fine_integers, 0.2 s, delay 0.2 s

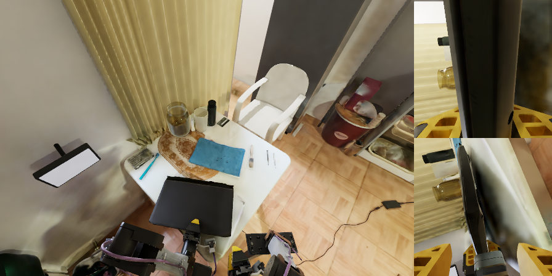R -36 -133 61, 94 17 -31, -33 13 -94, 49. L 78 14 48, 94 -27 -19, -19 3 -98, 25. Camera -114 -24 888, 63 -2 -78, -3 -100 0
-3614,-13307,6133,-13868,13950,-8110,4894,7837,1413,4788,-12072,15594,-13044,2500

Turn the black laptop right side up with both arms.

-3613,-13307,6133,-13870,13962,-8113,5026,7351,1499,4313,-13371,19476,-9720,5588
